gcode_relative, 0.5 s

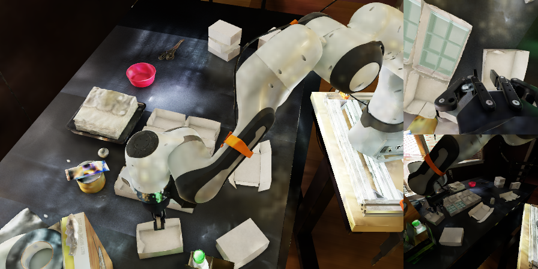R 689 284 44, -3 -1 -100, -14 99 -1, 34. Camera 580 717 916, -1 -65 -76, -100 1 0

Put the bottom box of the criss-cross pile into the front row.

G91 G1 X-0.3 Y0.0 Z-0.9 A0.1 B-0.1 C0.5 S0.0
